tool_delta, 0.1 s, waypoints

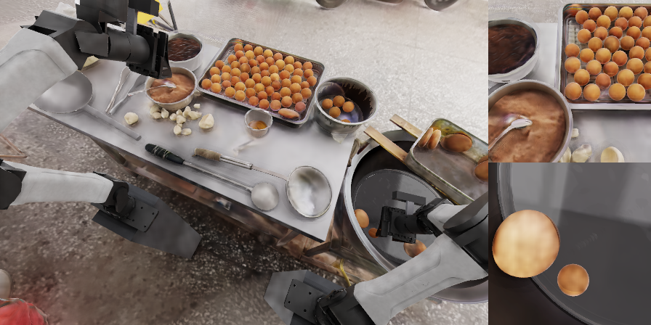R 510 837 123, 3 98 19, 97 2 -25, 56. L -219 422 481, 29 67 68, 92 1 -40, 42. Camera 946, 0 89 45, 100 0 0

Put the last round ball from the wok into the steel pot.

R508505505499504499499 L501500500500500500499
